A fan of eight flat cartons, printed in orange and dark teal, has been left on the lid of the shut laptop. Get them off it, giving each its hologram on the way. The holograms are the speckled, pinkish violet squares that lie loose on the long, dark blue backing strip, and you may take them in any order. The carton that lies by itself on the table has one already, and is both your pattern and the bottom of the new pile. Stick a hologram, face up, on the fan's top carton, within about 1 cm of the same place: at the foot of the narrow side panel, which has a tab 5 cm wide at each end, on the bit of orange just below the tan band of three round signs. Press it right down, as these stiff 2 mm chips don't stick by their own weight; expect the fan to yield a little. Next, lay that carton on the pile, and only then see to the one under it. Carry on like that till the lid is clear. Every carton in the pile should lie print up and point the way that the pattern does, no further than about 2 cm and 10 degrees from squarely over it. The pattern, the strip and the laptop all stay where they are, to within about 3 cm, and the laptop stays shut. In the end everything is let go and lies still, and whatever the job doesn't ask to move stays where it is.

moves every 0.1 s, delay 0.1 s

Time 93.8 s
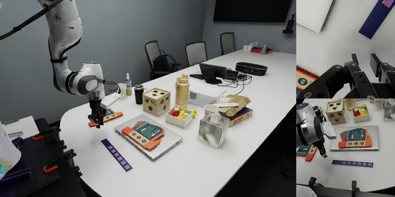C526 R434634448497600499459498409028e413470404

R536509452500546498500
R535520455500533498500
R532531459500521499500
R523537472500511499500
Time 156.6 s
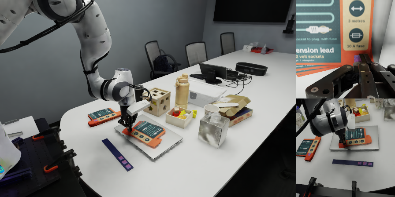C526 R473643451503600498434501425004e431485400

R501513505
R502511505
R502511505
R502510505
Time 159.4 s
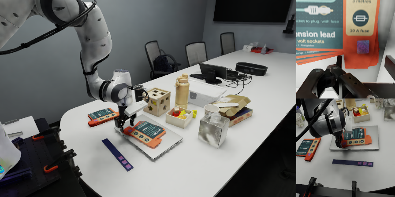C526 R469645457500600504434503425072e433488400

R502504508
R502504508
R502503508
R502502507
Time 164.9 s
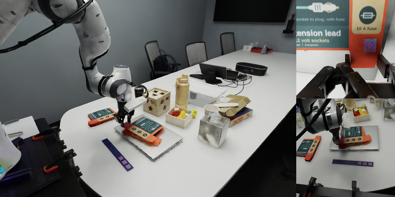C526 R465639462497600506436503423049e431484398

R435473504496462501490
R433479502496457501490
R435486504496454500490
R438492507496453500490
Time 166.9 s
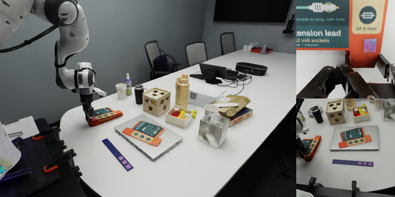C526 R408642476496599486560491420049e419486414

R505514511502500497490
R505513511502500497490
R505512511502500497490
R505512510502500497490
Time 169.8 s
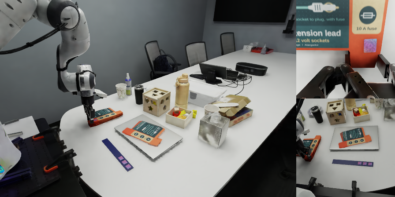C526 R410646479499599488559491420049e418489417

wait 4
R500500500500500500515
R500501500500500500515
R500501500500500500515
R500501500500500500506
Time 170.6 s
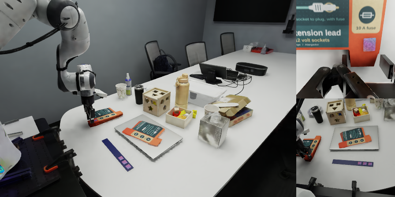C526 R410646479499599488559491420061e418489417

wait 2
R503493497
R505486494
R514478482500505500500
R521472472500510500500
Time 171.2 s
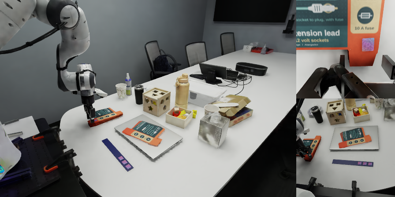C526 R410644479499599488559491420064e419488415

R529471460501522500464
R532472454502533500464
R534476448503540500468
R537479444503544499478
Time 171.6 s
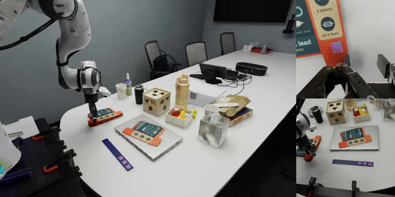C526 R420638469497599489540491409045e421480407

R539482441503546498488
R541484440503547498500
R542486439503547497500
R544489439503547497500
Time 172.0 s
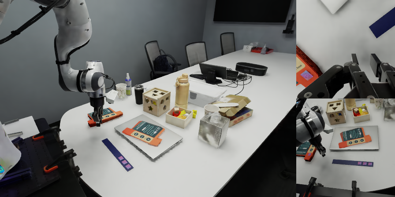C526 R433634451495600494495493400028e423472397

R544493440503547496500
R544496441502547496500
R545502441502546496500
R546507442501545496500
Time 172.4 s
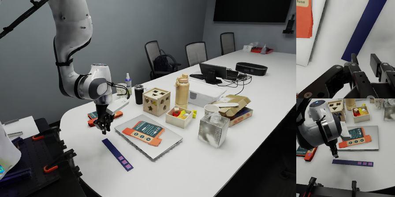C526 R447633432496600498450496414028e424469390

R547518443501534497500
R547528444501523498500
R537536458501512499500
R529541471501506500500
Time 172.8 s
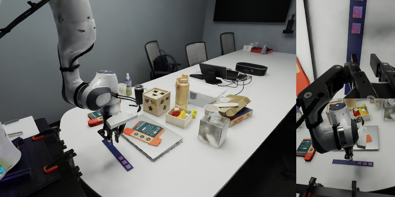C526 R460636413499600499424498435028e428470385

R521539488
R516535498
R513528502
R512522503501497499500
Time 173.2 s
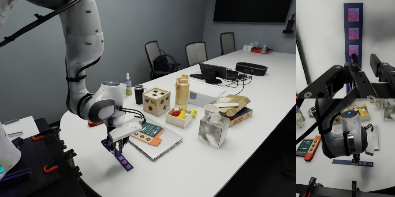C526 R464644407498600499420498440028e435477383

R511517502501497498500
R511514501500497498500
R510513500500497498500
R509513501500497499500
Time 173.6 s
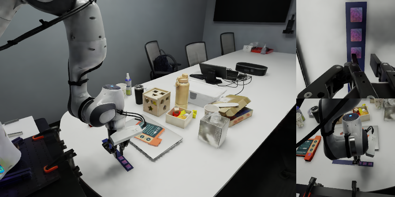C526 R464647407498600500420498440028e437480384

R509513502500497499500
R509513502500497499500
R509512502500497498500
R509512501500497498500
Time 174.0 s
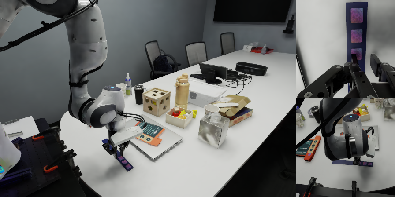C526 R464649407498600500420498440028e437481384

R509512501500497498500
R508513501499497499500
R509512501499497499500
R509511501499497499500
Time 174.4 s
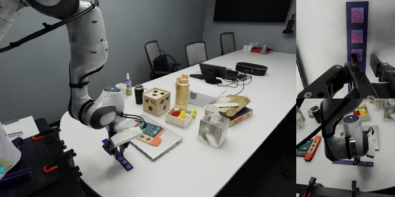C526 R464650407498600500420498440028e438482385

R509509501500497499500
R508509501500497499500
R508508500500497499500
R507508500
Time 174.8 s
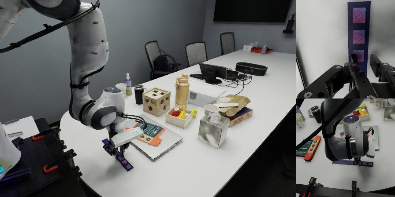C526 R465650408498600500421498439028e438483385

R505506500
R503503501
hold
hold
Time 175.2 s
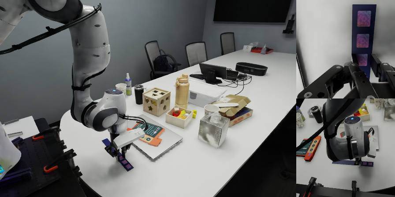C526 R467652408499600500422499438028e439485386

hold
hold
hold
R499500499500501500472
R499501499500501500472
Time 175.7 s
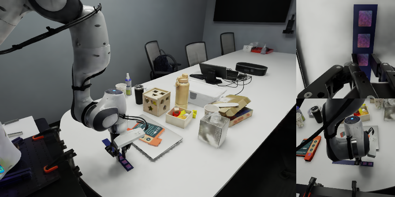C526 R467652408499600500422499437026e439485386

R499501499499501500475
R498501499499501500482
R498499499499501500482
R498497499499501500482
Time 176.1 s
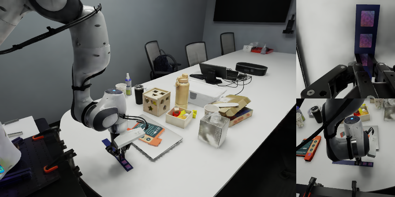C526 R467652408499600500422500437018e439485387

R498489500
R499481502
R500468512500499500490
R502456522500496500490
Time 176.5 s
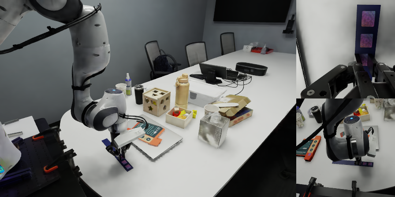C526 R468651409500600500423500437018e438484387

R503450541500490501490
R504448554499486501490
R508456566499483500490
R513467572499481500490
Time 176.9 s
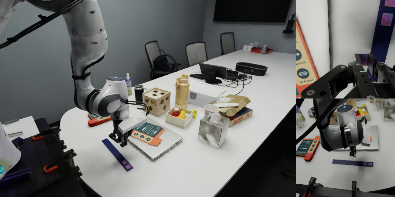C526 R469641423501600503429503429018e434478386

R514483568498483500490
R514496562498486500490
R512508546498492501490
R509516534498496501490
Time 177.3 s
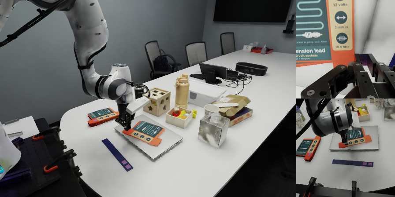C526 R473634445502600504442505418018e432477390

R507518519498498502490
R506516510
R505511503497500501490
R505507501
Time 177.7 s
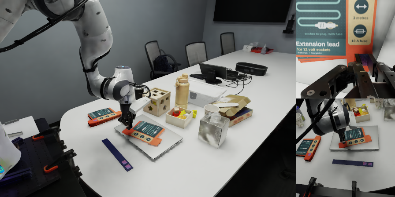C526 R473640452502600504445505417018e434483394

R504503499
R504502498
R504501497
R504501497
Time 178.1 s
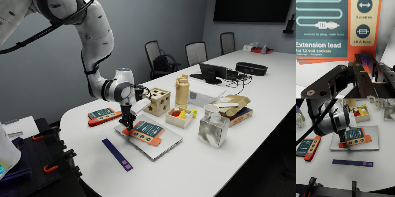C526 R474642453501600504445504417018e435486395

R504501497
R503501497
R503501497
R503501497
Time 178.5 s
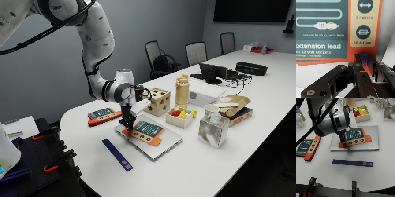C526 R474643453501600504445504416018e435487395

R504501497
R504501497
R504500497
R504499498
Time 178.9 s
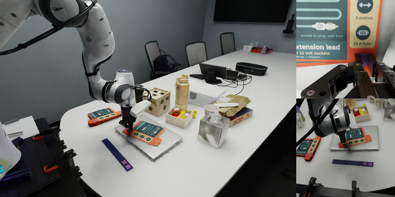C526 R474644452501600503445503416018e436487396

R504498498
R504497498
R503497498
R501498497
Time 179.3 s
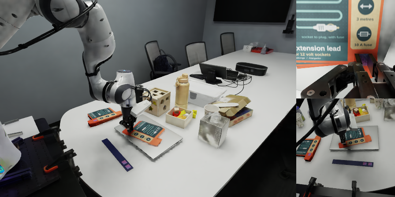C526 R474644453501600503445503417018e436488396

R500498498
R500498498
R500498499
R500498499
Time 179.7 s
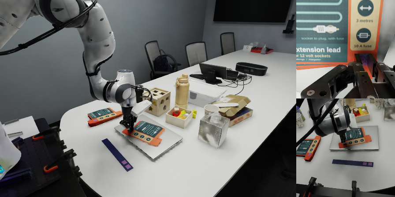C526 R475644452501600502445502416018e436488396

R500498499
R499498499
R499498499
R499498499
R499498499
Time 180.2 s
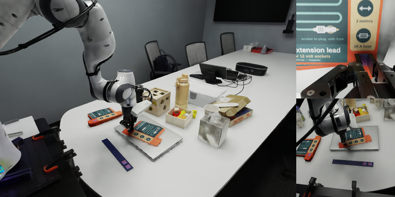C526 R475644452501600502445502417018e436488396

R499498499
R499498499
R499499499
R499499499
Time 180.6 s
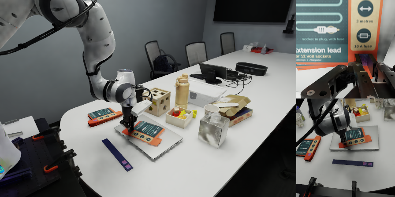C526 R475644452501600502445502417018e435487396

R498500499
R498500499
hold
hold
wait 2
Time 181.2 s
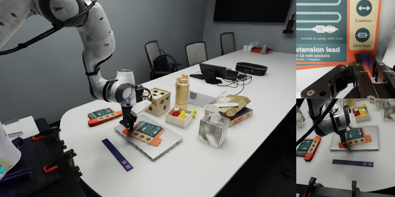C526 R474644452501600501445502417018e435487396

hold
R500501500501500500514
R500502500501500500510
R500501500501500500510
hold
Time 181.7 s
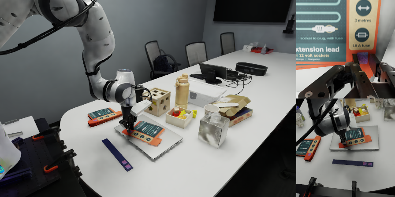C526 R474644452501600501445502417026e435487396

R502497501
R502494501
R503491501
R503489501500500499500
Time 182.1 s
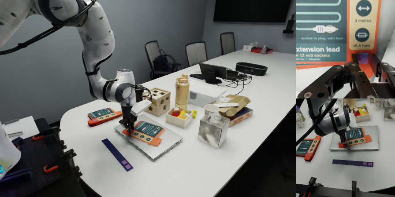C526 R475643452501600501445502417028e435487396

R502489501
R502490501
R501493500499501500476
R500496500498501500476
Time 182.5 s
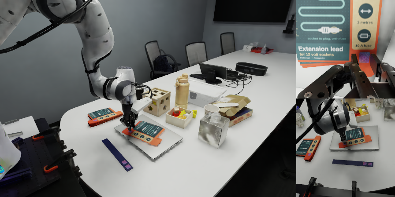C526 R476640452503600502445503417026e434485395

R499499500498500500480
R498502500499500500490
R499504500
R499506500
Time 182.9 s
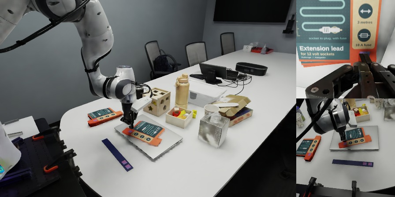C526 R476640453503600501445503417004e434484395

R500508500
R500510501
R501512502
R501514503
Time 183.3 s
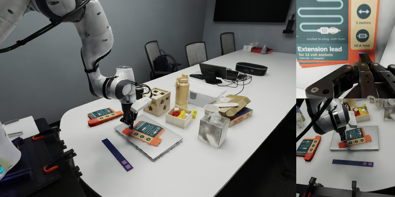C526 R476640452503600501444502417004e434484396

R502515504
R503516505
R505517507
R506517508
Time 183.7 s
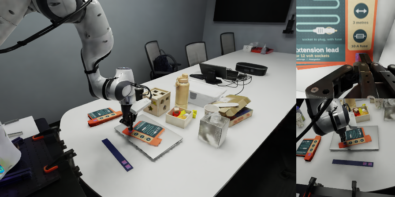C526 R475642451503600500444501417004e434485396

R505517507
R503516505
R502514505
R501513505
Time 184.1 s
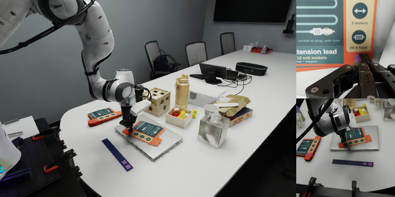C526 R474644450502600499444500417004e434486397

R500513504
R500511504
R501510505
R501509505
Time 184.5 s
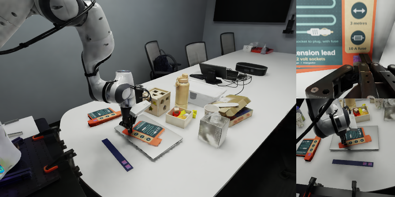C526 R474645450503600499444501417004e434487397

R501509505
R501509505
R501509505
R501508505
R501507504
